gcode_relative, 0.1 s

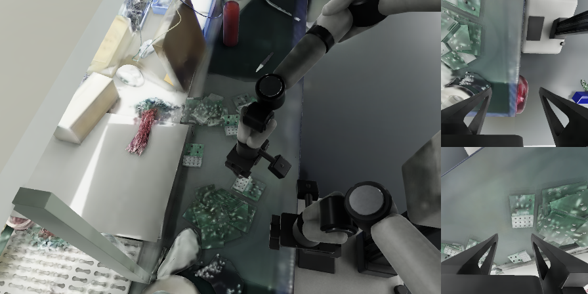R 434 -7 76, 0 1 -100, 40 92 1, 63. L 295 192 140, -3 2 -100, -100 -4 3, 89. Camera 435 379 821, 9 -50 -86, -98 -18 0

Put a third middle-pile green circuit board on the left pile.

T1 G91 G1 X2.4 Y-14.5 Z0.3 A0.0 B-0.2 C-2.0 S65.6
